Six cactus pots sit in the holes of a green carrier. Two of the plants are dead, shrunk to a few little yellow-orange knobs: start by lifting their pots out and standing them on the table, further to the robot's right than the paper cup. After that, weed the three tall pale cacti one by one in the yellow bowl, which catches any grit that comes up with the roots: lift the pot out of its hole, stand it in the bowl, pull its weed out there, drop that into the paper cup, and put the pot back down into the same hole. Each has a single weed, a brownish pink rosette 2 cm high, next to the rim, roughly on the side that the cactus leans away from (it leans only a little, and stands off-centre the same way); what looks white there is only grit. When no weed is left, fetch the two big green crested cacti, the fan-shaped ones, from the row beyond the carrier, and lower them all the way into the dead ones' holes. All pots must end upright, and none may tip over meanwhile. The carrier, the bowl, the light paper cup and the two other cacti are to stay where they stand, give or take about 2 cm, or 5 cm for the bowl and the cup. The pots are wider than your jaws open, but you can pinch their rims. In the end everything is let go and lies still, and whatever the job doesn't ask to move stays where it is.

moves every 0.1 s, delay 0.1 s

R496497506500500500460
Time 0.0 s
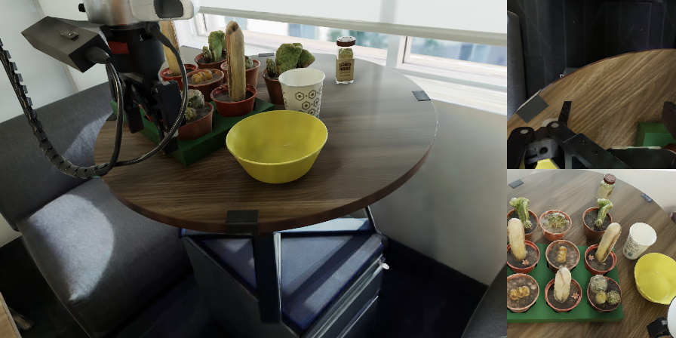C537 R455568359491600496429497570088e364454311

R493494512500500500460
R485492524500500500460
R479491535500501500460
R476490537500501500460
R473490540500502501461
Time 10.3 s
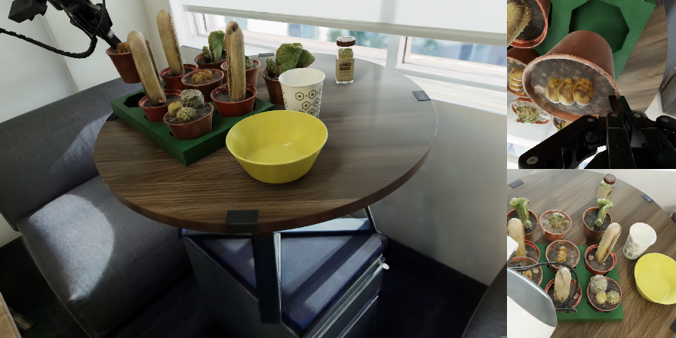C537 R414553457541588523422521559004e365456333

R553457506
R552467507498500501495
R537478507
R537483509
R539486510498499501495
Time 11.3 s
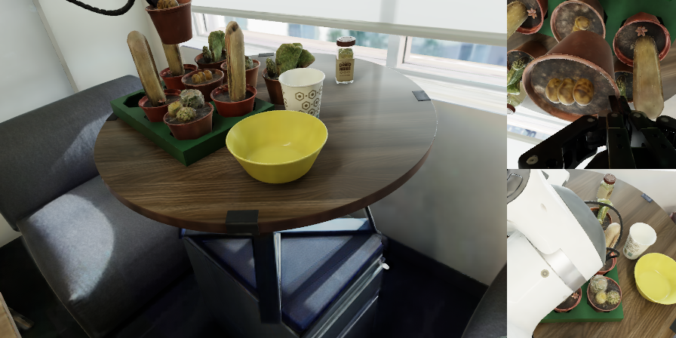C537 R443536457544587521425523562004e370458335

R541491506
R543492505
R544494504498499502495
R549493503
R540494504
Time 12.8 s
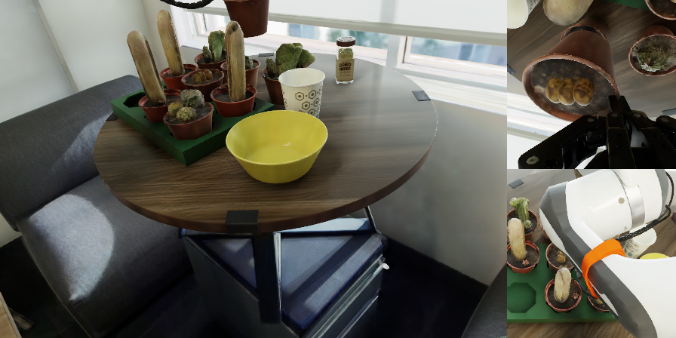C537 R486536450544588518428523565004e387465343

R549504493500499501495
R540502495
R542504494
R544505493500499501495
R549507491
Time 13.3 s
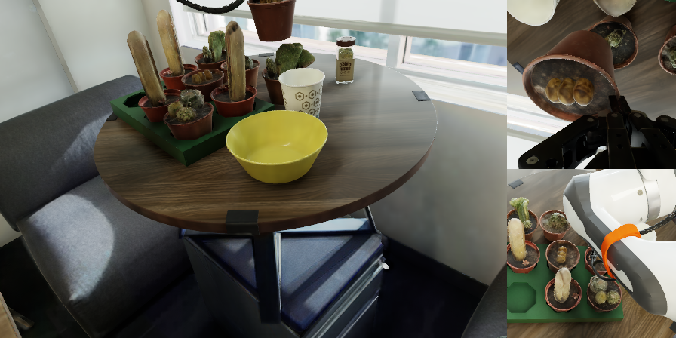C537 R498538445544588516429523567004e392468344

R541505495
R542508493501499501495
R543509492
R547511489
R540508492
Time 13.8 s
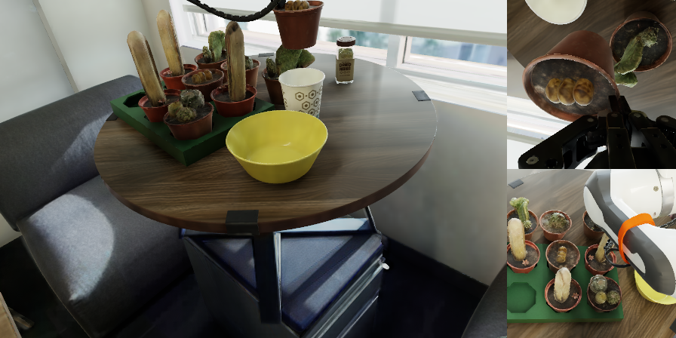C537 R510542440544589515430523568004e398472346

R541511491501498500495
R541514490501499500495
R545516488
R537512492
R538515490
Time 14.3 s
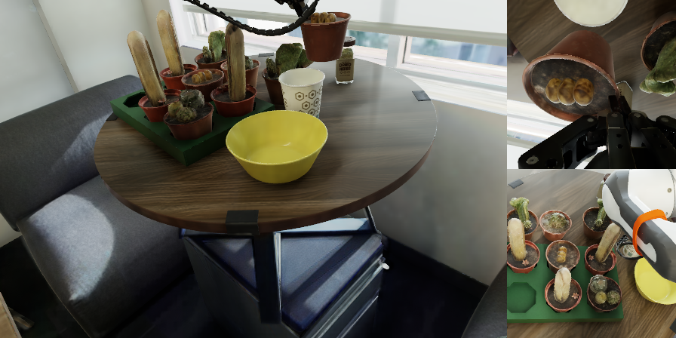C537 R522547433544589513432523569004e404477346

R538518488502498500495
R541522485
R535517489502499500495
R534521488
R533524488
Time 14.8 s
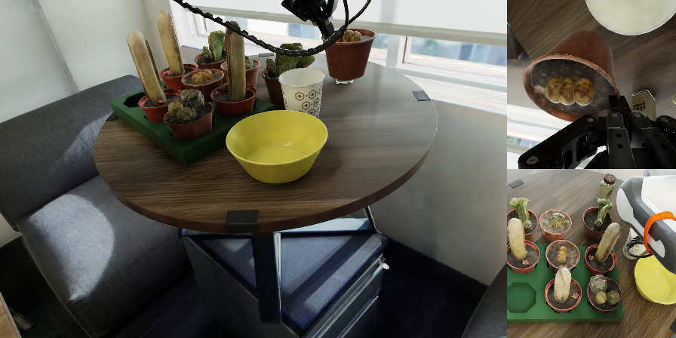C537 R532555427544589513432523570004e410482346

R535529486
R529522489
R527525490
R523525493
R520525494
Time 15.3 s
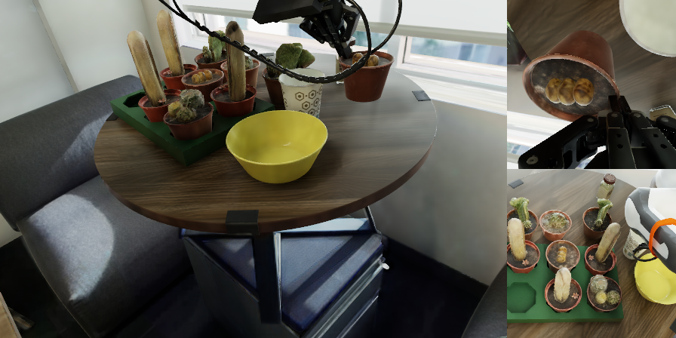C537 R539564422544589513433523570004e415487346

R517525497
R514522499
R512518501
R511513501
R510509500
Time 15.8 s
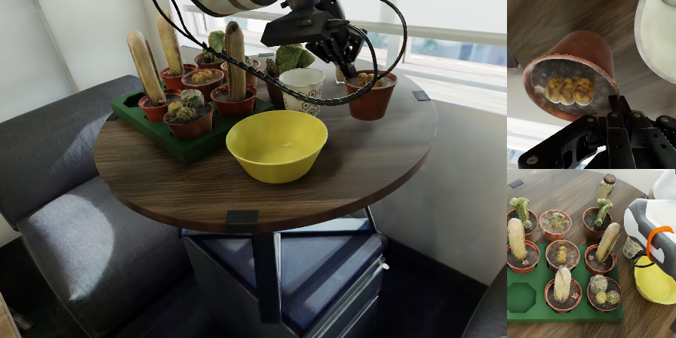C537 R541574420543589514432522570004e418491346

R510508500
R510508500
R510508500
R510508500
R509507499
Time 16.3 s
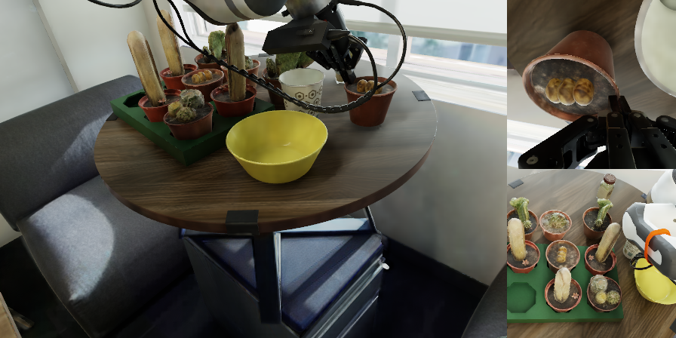C537 R541577421543589514432522570004e418493347

R509505499
R509504499
R508504499
R508504499
R508504499
R508504499
R508503499
R506503500
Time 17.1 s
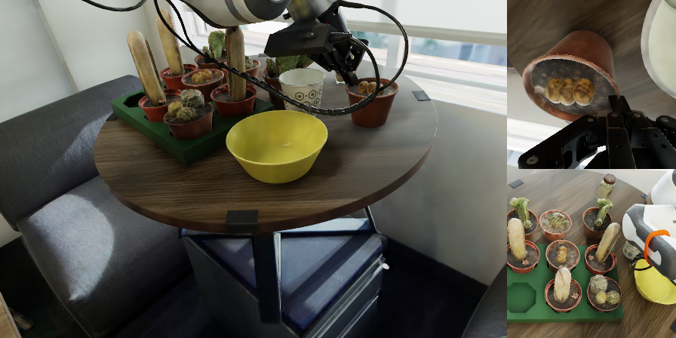C537 R542578421544589515432522570004e419493347

R504503500
R502503500
R500503500
R499503500
R498503500
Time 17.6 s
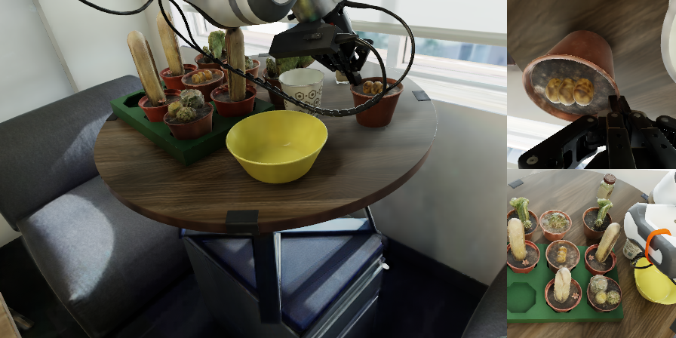C537 R544578421544588516431522569004e420495347

R497503500
R497503500
R498501500499501501514
R499500499499501501514
R499499499499501501514
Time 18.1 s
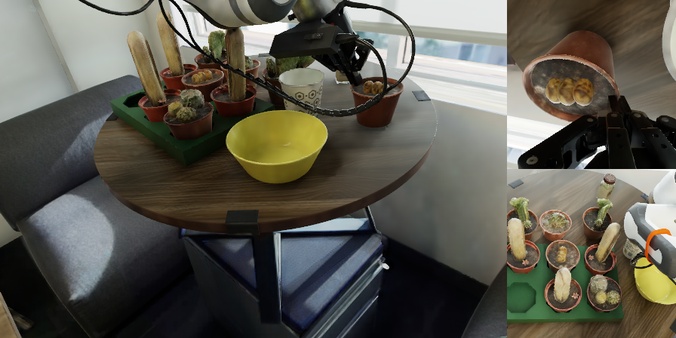C537 R544579420544588515431522569009e420495347

R501495501500501500505
R495483499
R489472497
R478454492
R466438488
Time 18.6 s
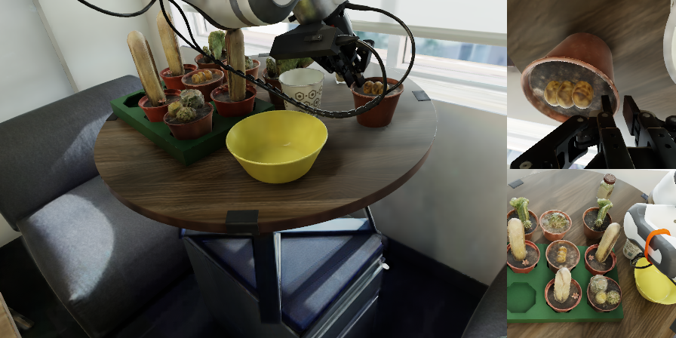C537 R544579420544589515431522569018e420495347

R448433481499503503500
R451448481499503503500
R441453476499504505500
R439466475500508507506
R436473473500511509507
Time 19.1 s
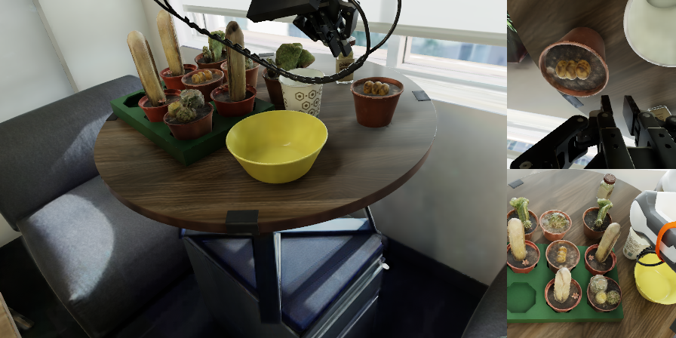C537 R536562418544589515431522569018e412482343

R435475473500513511505
R448480478500511508500
R449483479501512508500
R447486479501513508500
R442488478502514510500
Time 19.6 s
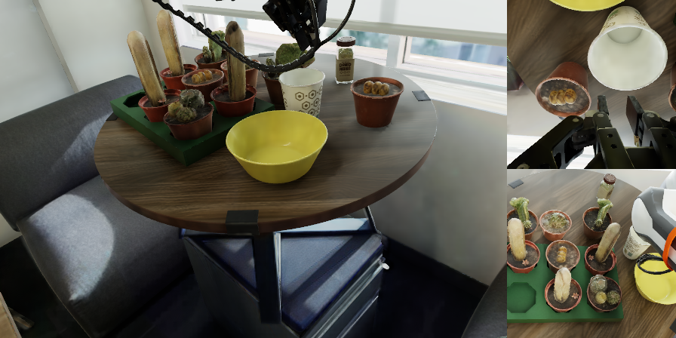C537 R519555412534593511437513577025e401471338

R452488482501511507500
R450487483502512507500
R447488484502513508500
R441489484502515509500
R452489485502512507500
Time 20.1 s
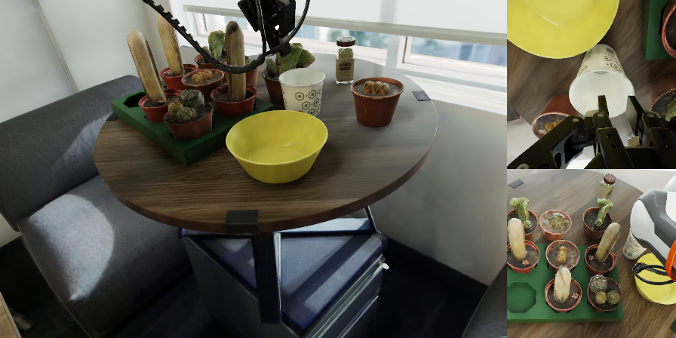C537 R505555409524596510446505584025e394465335

R450489489502512507500
R447491492503513507500
R442492495503515508500
R453492495502512506500
R454494501502513506500
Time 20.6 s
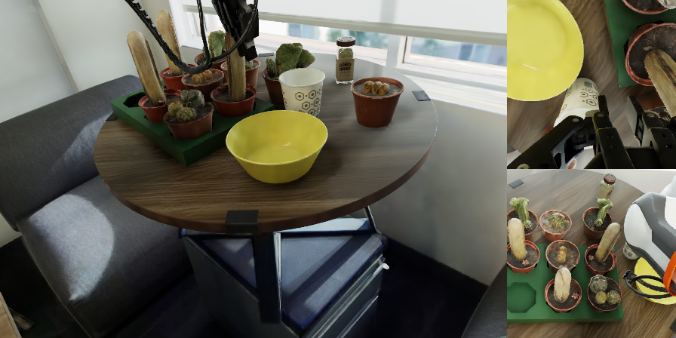C537 R490554409515598511457497590025e387461332

R455496507503514507500
R452500513504515508500
R454504520505516509500
R457507524505516509500
R461510526505516509500
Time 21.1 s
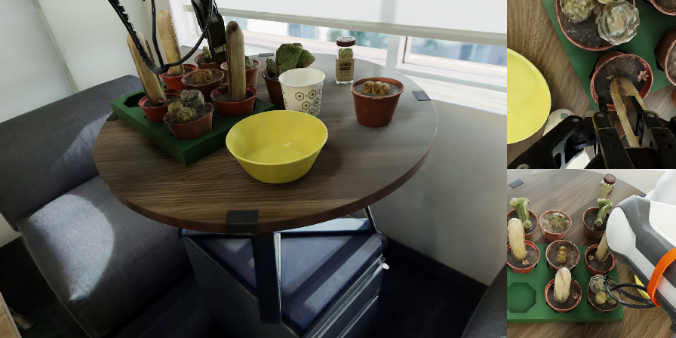C537 R477556415507599514468489594025e383460331

R473506517503513506500
R480510518503512505500
R485512519503511504500
R486513521504511503500
R488512521503510503500
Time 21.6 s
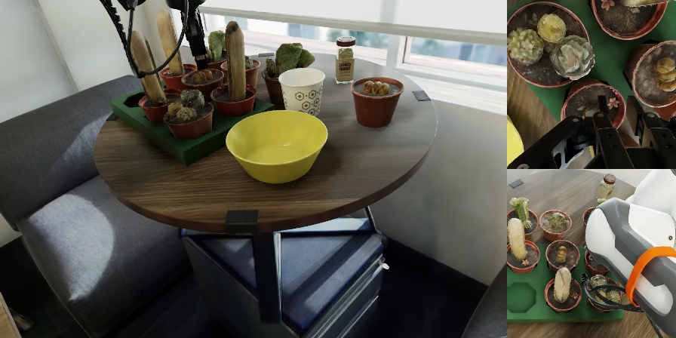C537 R466562424498598519482481597025e384461334

R490508517503509502500
R493506513502508501500
R496504510501506500500
R497502508501505499500
R497502508501505499500
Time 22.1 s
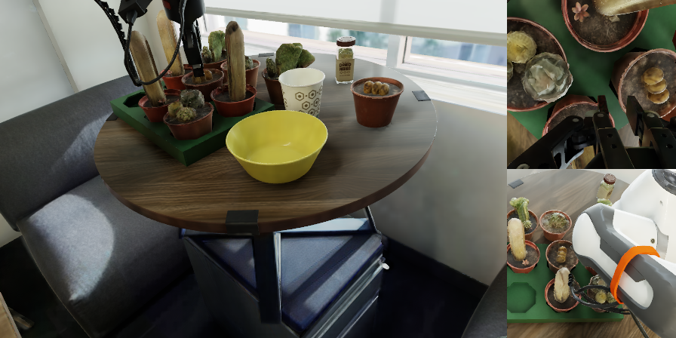C537 R463567430496598521488478597025e386462337

R497501508501505499500
R497501508501505499500
R498501508501505499500
R498499506501505499500
R499497504500504499500
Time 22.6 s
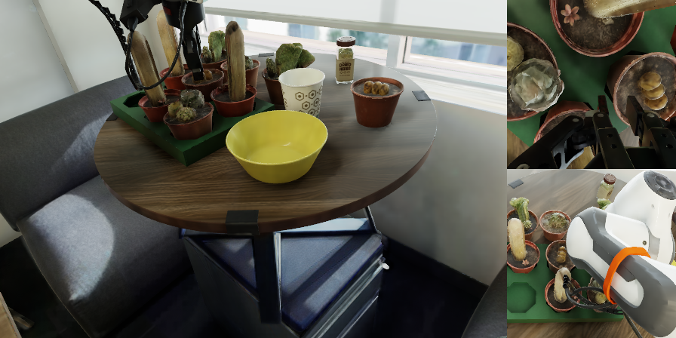C537 R462570433496597522489478597025e387463338

R500495503500504499500
R500493502500504498500
R500493501500504498500
R500493501500504498500
R500494500500503499500
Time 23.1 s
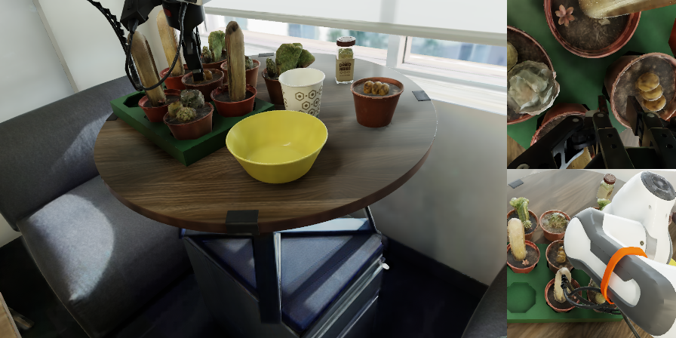C537 R462570434496597522491477597025e387463338

R500495498
R501496496
R501497495
R500498495
R499500496
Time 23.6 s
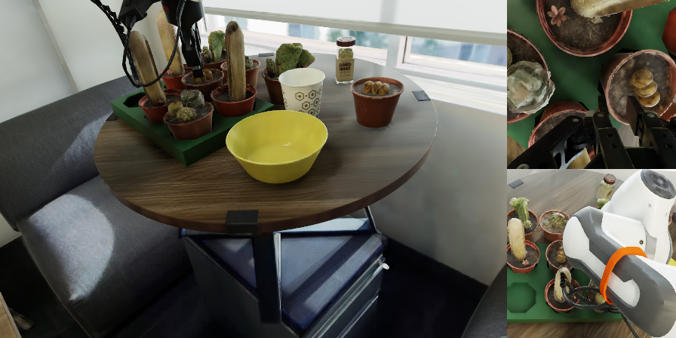C537 R462569434497597523493477597025e387463338

R498501496
R498502497
R498502497
R498501498
hold
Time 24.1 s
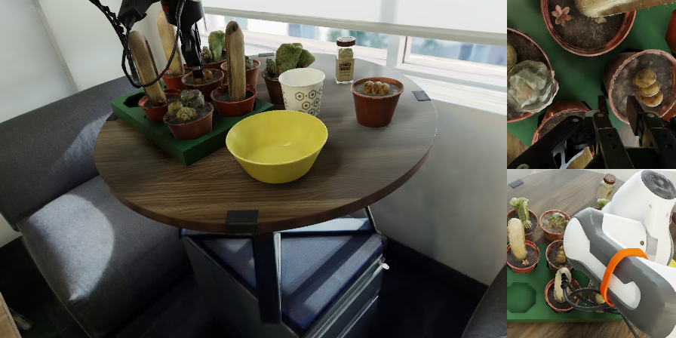C537 R462569434497597522493478597025e386463338

hold
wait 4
R501507502
R500513503
R501517504
R502517506
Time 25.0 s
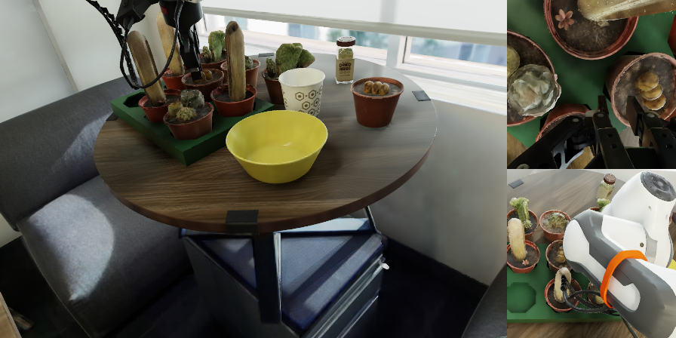C537 R461570433497598522493478597025e386463338

R504516507
R505515508
R505515508
R505515508
R505514508
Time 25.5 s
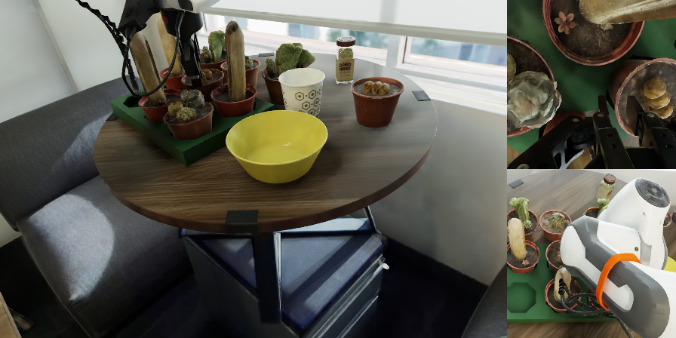C537 R461574433496598522493478597025e387464339

R505513507
R505510507
R505508506
R505506506
R505505506
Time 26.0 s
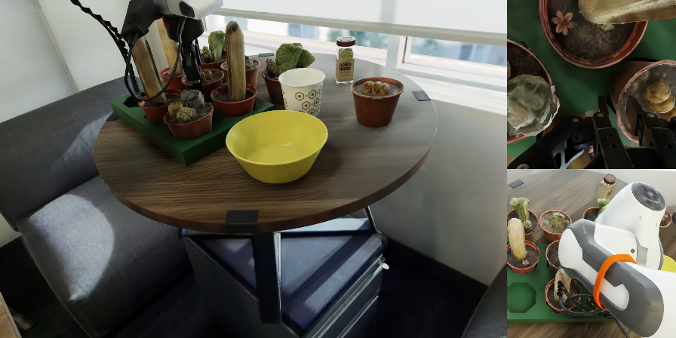C537 R461576434496598522493478597025e388464340

R505505505
R505505505
R505505505501500499475
R504504504501500499475
R503502503500500499477
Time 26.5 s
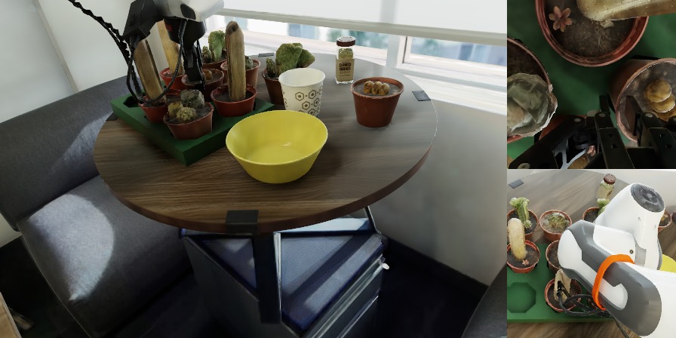C537 R461577435497597522493478597018e389465340

R501500502500500500486
R501499501500500500495
R501499501500500500495
R501499501500500500495
hold
hold
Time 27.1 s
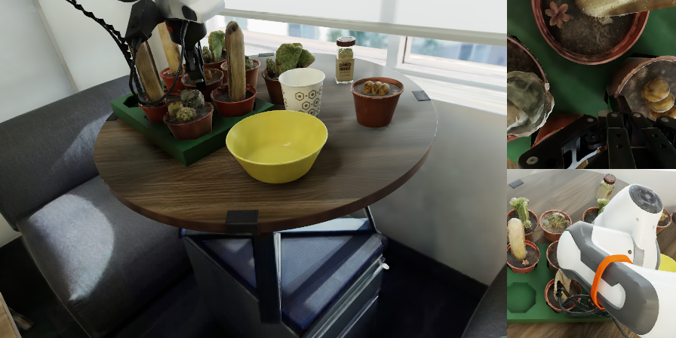C537 R462578435498597522492477597004e389465341

hold
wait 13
R499493499
R499487499
R499477499
R499469498
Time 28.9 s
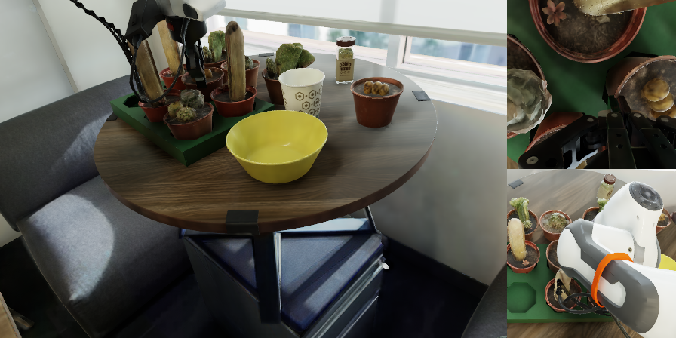C537 R462577436498597522492478597004e389465341

R498464496
R497463495
R494461485
R492459476
R492454463
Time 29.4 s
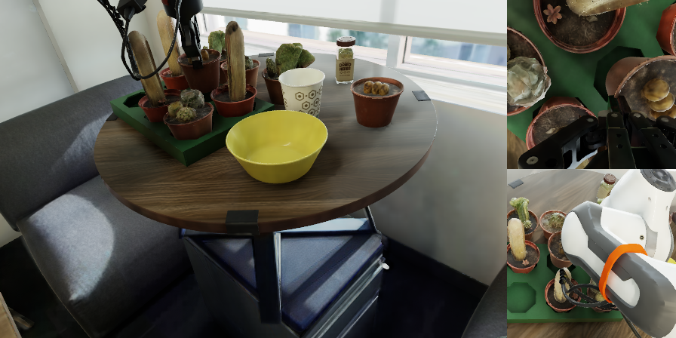C537 R462565435498597522492478597004e385462337

R491450452
R493449442
R495449437
R500459440
R505468447503498501495
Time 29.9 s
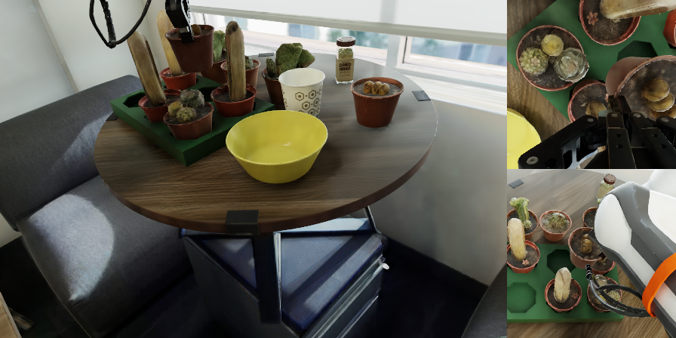C537 R463546419499598520494480598004e376457328

R508477454503498501495
R505488470503498501495
R511494475503497501495
R517497476503497501495
R524496472503497501495
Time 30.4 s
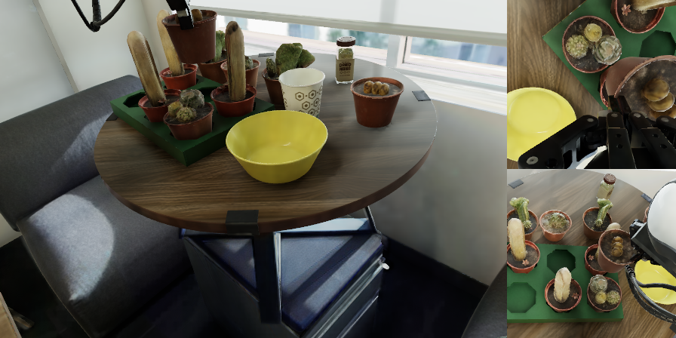C537 R468538403499598520495480598004e371455322

R520496479503498501495
R526497482504499501495
R531501485504499501495
R538504484503500501495
R531505489503499501495
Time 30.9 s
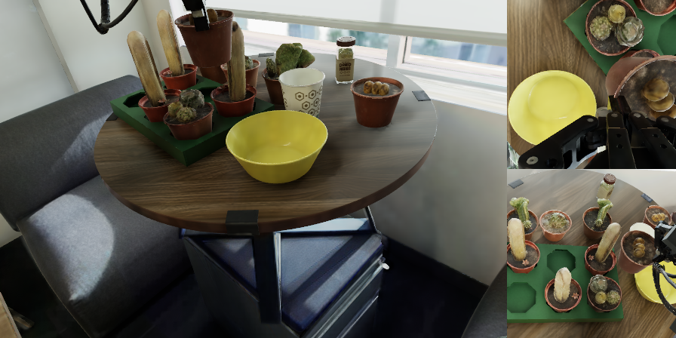C537 R477537393499598520496480598004e373455321

R534507490503499501495
R537508491503500501495
R542508489503500501495
R534506493504500501495
R537508493504500501495
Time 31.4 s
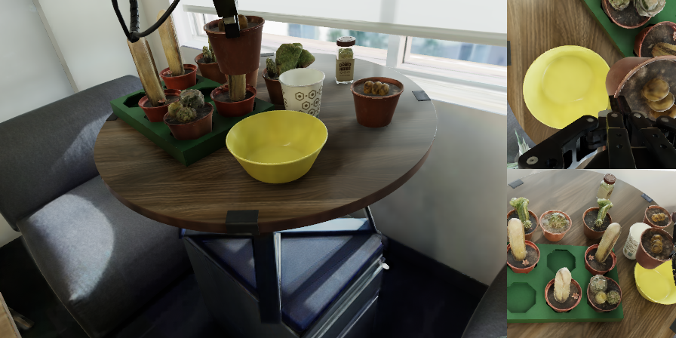C537 R489539386500598519500481598004e380457323

R539509494504500501495
R544511492503500501495
R536509495503499501495
R538510495503500501495
R541511496504500501495
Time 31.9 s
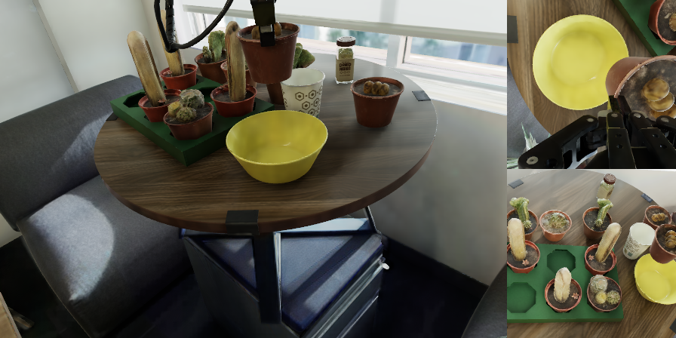C537 R502542381501598519503481598004e389461326

R546512494504501500495
R537510496504500500495
R539512496504500501495
R541513496504500501495
R547514495504500501495
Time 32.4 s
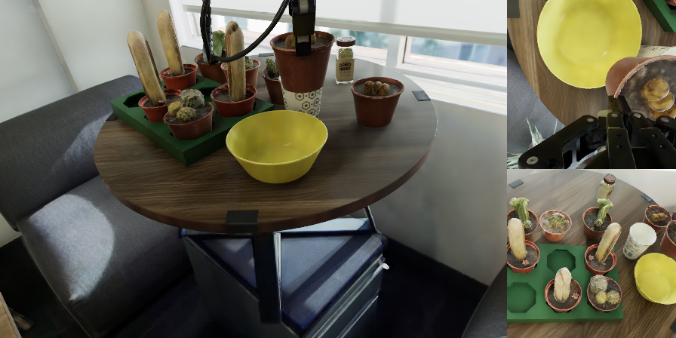C537 R514546377501598519508481598004e399466328

R539512497504499500495
R540517497504499500495
R541520498504499500495
R545523497504499500495
R536519498504499500495
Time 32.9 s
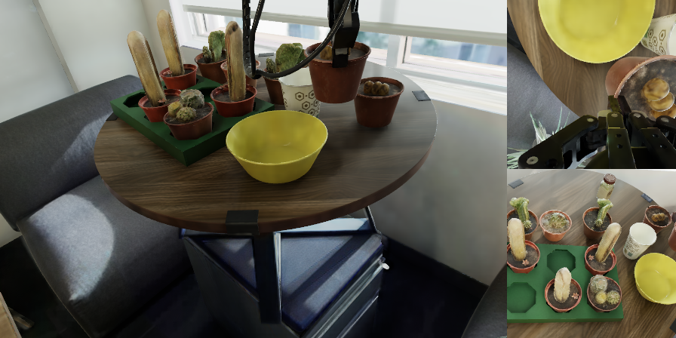C537 R527550373502598519511481598004e409474330

R535525498504498500495
R533530499504498500495
R534535499504497500495
R529541500504497500495
R524542501505497500495
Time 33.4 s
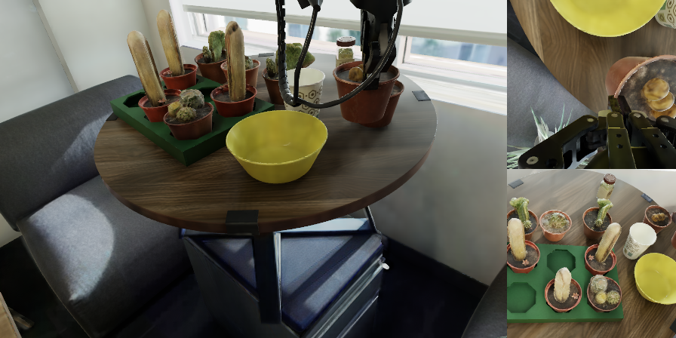C537 R537560371502598518512482598004e418484332

R518539502505498500495
R515526503505498499495
R512520504505498498495
R510517504505498498495
R509516504505498498495
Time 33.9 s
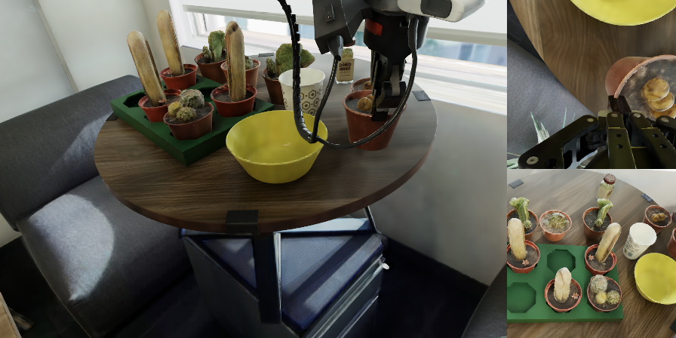C537 R541572370500598518512482598004e424491333

R508515504505498498495
R507515504505498498495
R507514504505498498495
R506514504505498498495
R506513504506498498495
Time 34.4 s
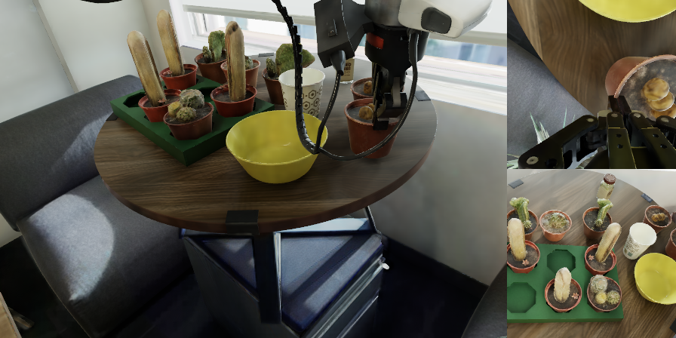C537 R542576370500598518511482598004e425493333

R505513504506498498495
R504512504505498498495
R504510503505498498495
R503508503505498498495
R503506503505498498495
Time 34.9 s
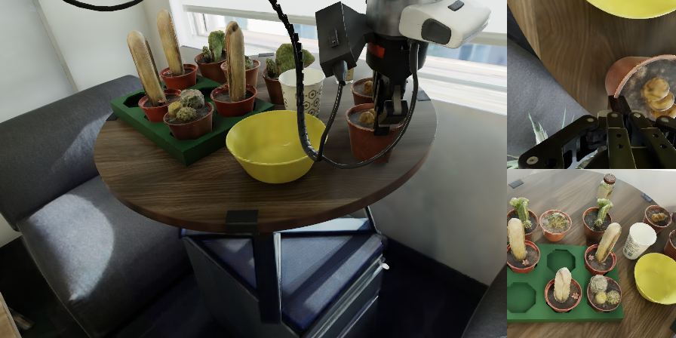C537 R542578370500598518511482598004e425494333

R502505503505498498495
R502505503505498499495
R502505503505499499495
R501505502504499499495
R501504501503499499495
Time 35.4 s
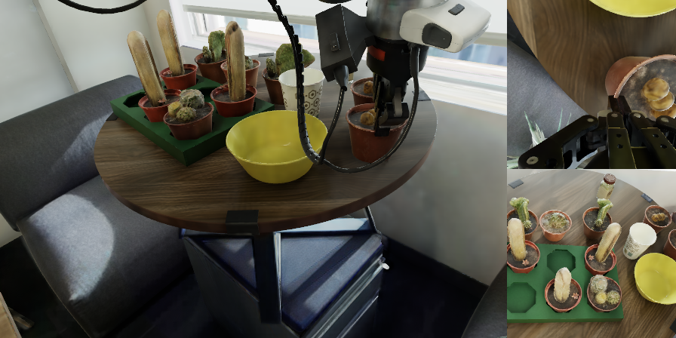C537 R543579371501598520510480597004e425494333

R499502500
R498502500
R498502500
R497502501
R497502500
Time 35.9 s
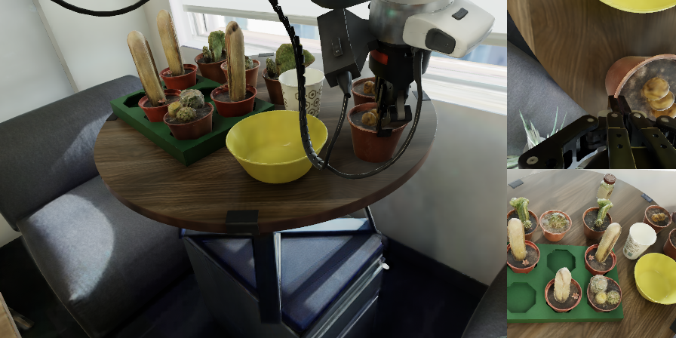C537 R544579371502597522509477597004e426494332

R498501500500500501515
R500499500500500501515
R500499500500500501514
R501497499500500501505
R501486496
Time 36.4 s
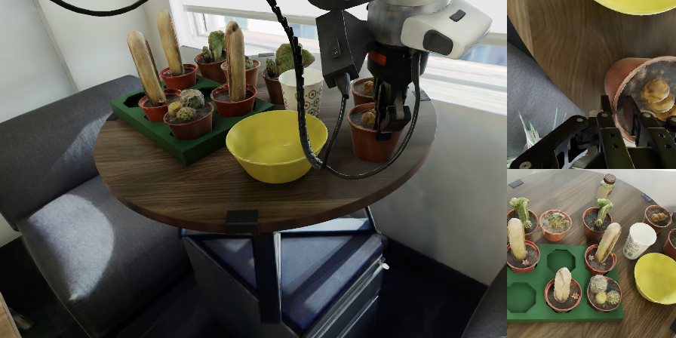C537 R543580371502597523509477597019e425494332

R501475493
R499469493
R497466493
R485471501499500501500
R474478509
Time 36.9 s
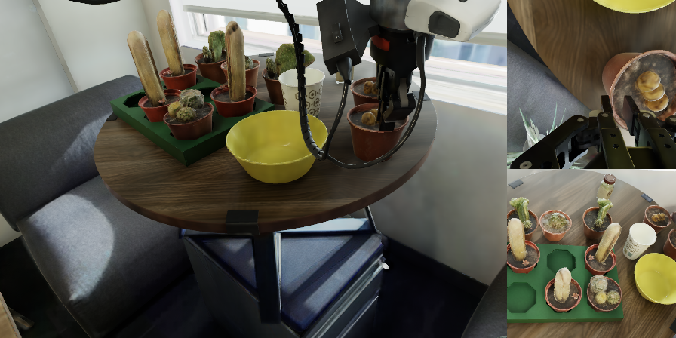C537 R544574370503597524509476597018e424491331

R462486516499500499500
R455490521499500498500
R450492523499500496500
R460492514
R459492512500502497500
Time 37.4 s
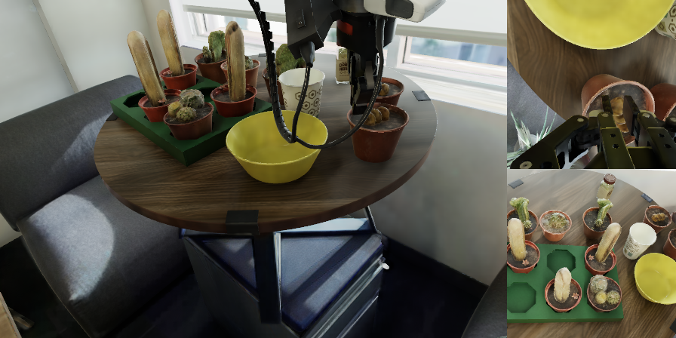C537 R533570379505597525506475597018e416481332

R459493511500502497500
R456494514500503496500
R465493511500503497500
R463493514500503497500
R463492515500502496500
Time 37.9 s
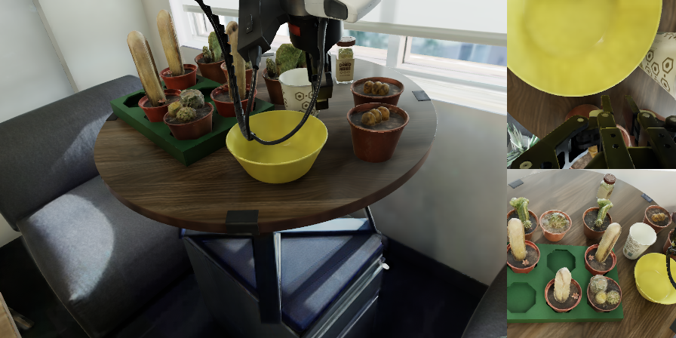C537 R521570385509596526503474596018e406472333

R460493518501502495500
R469492513500502496500
R468492513500503496500
R467491514501503496500
R463492517501502495500
